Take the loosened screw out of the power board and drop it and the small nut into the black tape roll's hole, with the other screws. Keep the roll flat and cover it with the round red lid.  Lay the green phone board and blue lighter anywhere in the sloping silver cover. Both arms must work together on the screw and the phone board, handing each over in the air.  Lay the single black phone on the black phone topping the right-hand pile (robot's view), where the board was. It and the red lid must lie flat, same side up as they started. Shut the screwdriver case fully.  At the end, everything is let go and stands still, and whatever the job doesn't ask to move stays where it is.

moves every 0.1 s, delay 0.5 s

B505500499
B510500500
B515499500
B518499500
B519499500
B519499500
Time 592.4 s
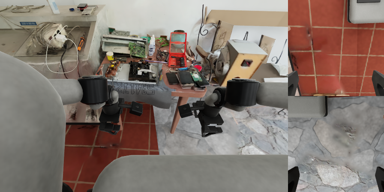C546 R562616320499600496499504600089e618527270 L476613320503600499498499400089e418527268

B519499500
B519498500
B519498500
B519498500
B519498500
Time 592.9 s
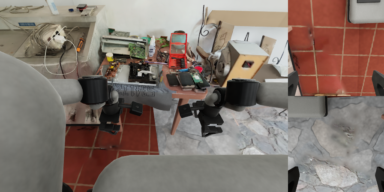C546 R561618320499600496498504600089e618529271 L475615320503600499498499400089e418528268

B519498500
B519498500
B519498500
B519498500
B519498500
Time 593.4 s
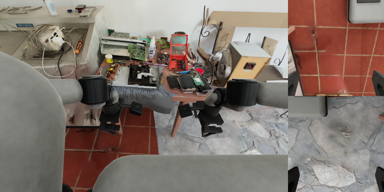C547 R559617319499600496500504600089e615528268 L473614320503600499497499400089e415528269

B519498500
B519498500
B519498500
B519498500
B519498500
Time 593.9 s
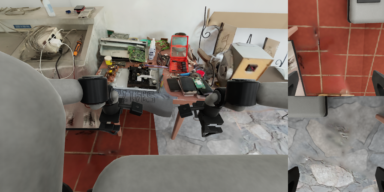C547 R558620319499600496499504600089e614532269 L472617319503600499498499400089e414531268

B519498500
B519498500
B519498500
B519498500
B519498500
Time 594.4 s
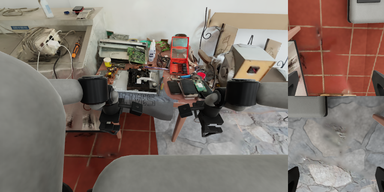C546 R558616320499600496499504600089e614527270 L472613320503600499498499400089e414527269

B519498500
B519498500
B519498500
B519498500
B519498500
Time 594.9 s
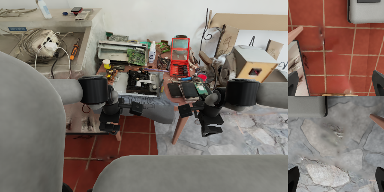C546 R562618323499600496500504600089e618529272 L477615324503600499497499400089e418529273

B519498500
B519498500
B519498500
B519498500
B519498500
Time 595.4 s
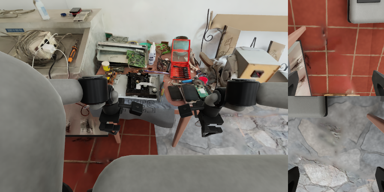C546 R558619318499600496499504600089e614530268 L472616318503600499498499400089e414530267

B519498500
B519498500
B519498500
B519499500
B519499500
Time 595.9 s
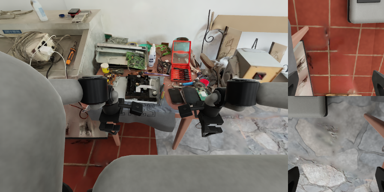C546 R563621321499600496499504600089e619532271 L477618321503600499497499400089e419532270

B519498500
B519498500
B519498500
B519498500
B519498500
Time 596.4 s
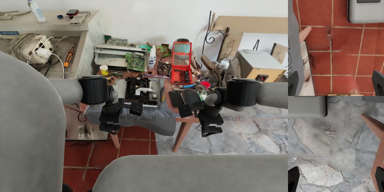C546 R558618322499600496498504600089e614529272 L472615322503600499498499400089e414528270

B519498500
B519498500
B519498500
B519498500
B519498500
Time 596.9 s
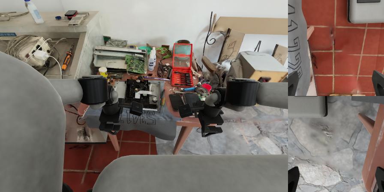C546 R559617321499600496499504600089e615528271 L473614322503600499497499400089e415527271

B519498500
B519498500
B519498500
B519498500
B519498500
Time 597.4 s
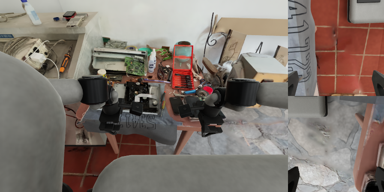C547 R563617316499600496500504600089e618528265 L477614317503600499497499400089e418528266

B519498500
B519498500
B519498500
B519498500
B519498500
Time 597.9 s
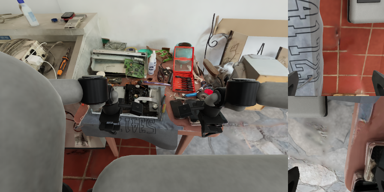C546 R559617320499600496498504600089e616528270 L473614319503600499498499400089e416528268

B519499500
B519499500
B519498500
B519498500
B519498500
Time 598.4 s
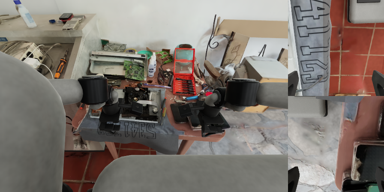C546 R561617321499600496500504600089e616529271 L475614322503600499497499400089e416528271

B519498500
B519498500
B519498500
B519498500
B519498500
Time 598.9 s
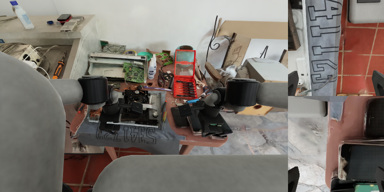C546 R559618320499600496499504600089e614529270 L473615320503600499497499400089e414528270

B519498500
B519498500
B519498500
B519498500
B519498500
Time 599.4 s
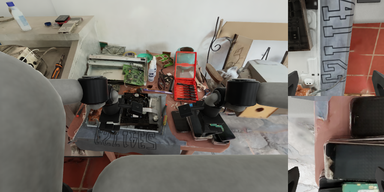C546 R563616322499600496499504600089e619528272 L477613322503600499498499400089e419527271

B519498500
B519498500
B519498500
B519498500
B519498500
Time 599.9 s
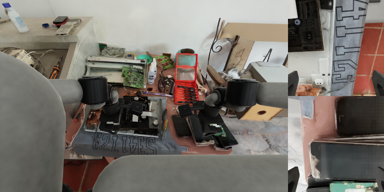C545 R560616323499600496498504600089e616527274 L474613323503600499498499400089e416527272

B519498500
B519498500
B519498500
B519498500
B514499500
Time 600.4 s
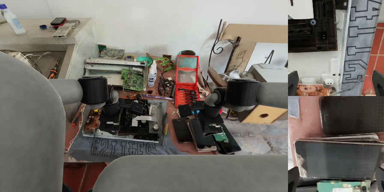C546 R558614323499600496499504600089e614525273 L472611323503600499498499400089e414524272

B509499500
hold
hold
hold
hold
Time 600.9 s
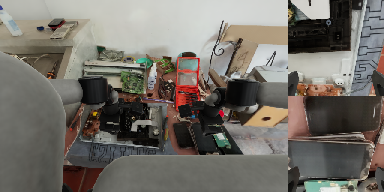C546 R559619322499600496499504600089e615530272 L473616322503600499498499400089e415529271

R496501513500500500491 L495501510500503500492
R491503525500500500491 L489502519500505500492
R484506545502499499476 L479504535501509501480
R479507557502499499482 L475505543501512501484
R474508566502499500470 L470506551501513501473
R471507569503498500480 L470507553501515501482e506507517
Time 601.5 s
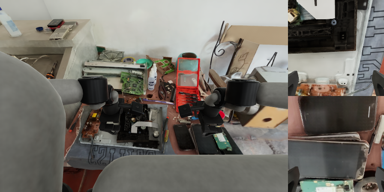C545 R561617318499600496498504600087e616529270 L475614318503600499497499400088e417527267

R472512561502498500473 L470510552500515501472e509512521
R474516553502498500485 L472508552500515501482
R484519531501498500492 L478510548501514501477
R490522511 L482517537500512500487
R497515501 L493523517498507500493
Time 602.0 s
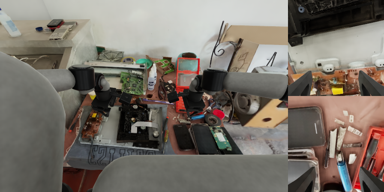C545 R554621339500600496499504600051e609538284 L464616336502600500481500402056e418528269

R501507501 L499522506
R501500503 L503511501
R501499503 L504504501
R502500503
R502500503 L499499502
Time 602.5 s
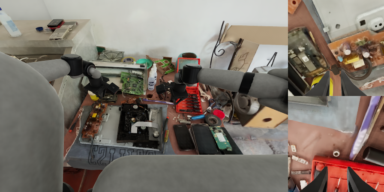C545 R544629360500600499496501600022e594547297 L448622361499600501457501410013e423536280

R502499502 L498499502
L499499502
hold
hold
hold
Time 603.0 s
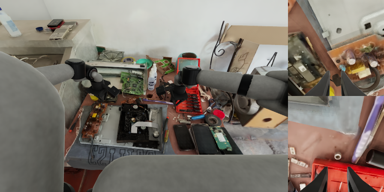C545 R545631360501600498496502600022e594549297 L449626362500600499455499410013e424540282

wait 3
R497507500500510500500 L501504496
R496514499500520500500 L502509492
R494519496499515501500 L501513493
R494521491497504501500 L499517494
R499516495 L499515498
R500512498 L501512499
R499508497 L501507499
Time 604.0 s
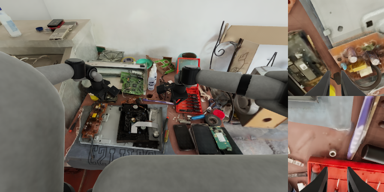C545 R546631362502600501505499600022e593550297 L449627362500600500455500411013e424540282

R499504498 L501503499
R500502499500500500495 L500501499500500500495
R500501499500500500495 L500501499500500500495
R500501499500500500492 L500501500500499500495
R500502498499500500493 L500501500500499500495
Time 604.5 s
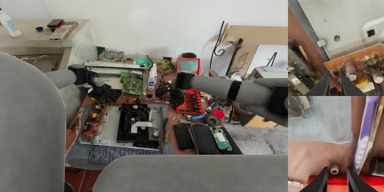C545 R544638361501600500513500599022e590555298 L449632360499600500455499411013e425543282

R500501498499500500494 L500501499500500499495
R500501499500500500495
R500501499500500500495
R500501499500500500495
R500501499499500500495 L500501500500500500506
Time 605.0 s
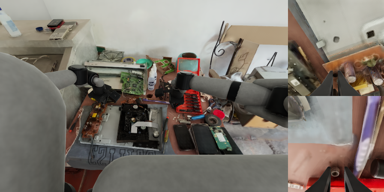C545 R544638361501600500513500599015e590555298 L449633360500600499455499411006e425543283

R500501499499500500495
R500500499500500500506
hold
hold
hold
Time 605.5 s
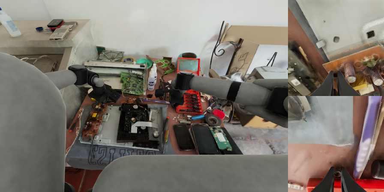C545 R544638361501600500513500599008e590555298 L449633361500600500455500411005e425543283

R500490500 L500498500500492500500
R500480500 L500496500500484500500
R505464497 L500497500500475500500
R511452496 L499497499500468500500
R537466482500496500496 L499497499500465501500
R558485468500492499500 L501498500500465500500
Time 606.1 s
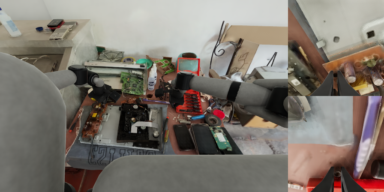C545 R544638361501600500513500599008e591554297 L449633361500600500457500410005e425543283

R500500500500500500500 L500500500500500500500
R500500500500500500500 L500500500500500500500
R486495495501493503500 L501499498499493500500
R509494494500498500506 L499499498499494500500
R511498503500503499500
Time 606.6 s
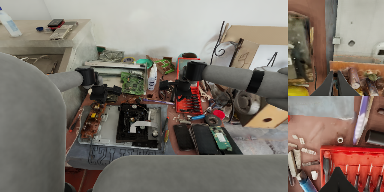C545 R551623357499600501507499600000e598545294 L448633360499600500509500400005e425544283

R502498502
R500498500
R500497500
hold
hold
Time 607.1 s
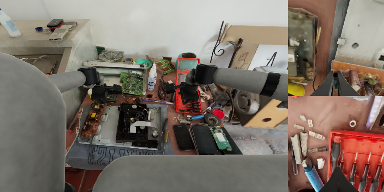C545 R554623354499600500505500600000e603543290 L448633361499600500516500401005e426545283

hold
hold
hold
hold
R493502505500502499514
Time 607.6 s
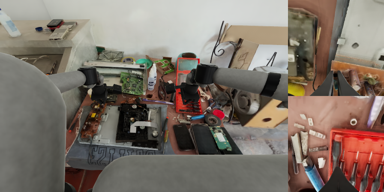C545 R554623354499600499506501600000e603544290 L448633361499600500516500401005e426545283

R485505510500504499510
R475510515500504499519
R471515517500505499513
R477516513500503499508
R483515507
R494509503
R501505501
R502502501
R502502501
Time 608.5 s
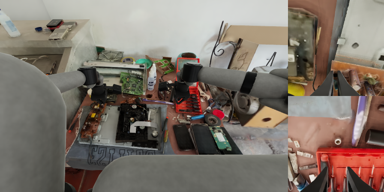C545 R546627360501600500513500599022e595548296 L448633361499600500516500401005e425545283

R502502501
R502502502
R501502501
hold
hold
hold
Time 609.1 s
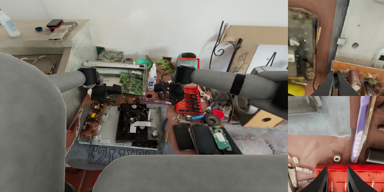C545 R542629361501600499513501599022e591550298 L448633361499600500516500401005e425545283

hold
R500507500
R501514498
R501518497
R498517497
R498513499
R498510500
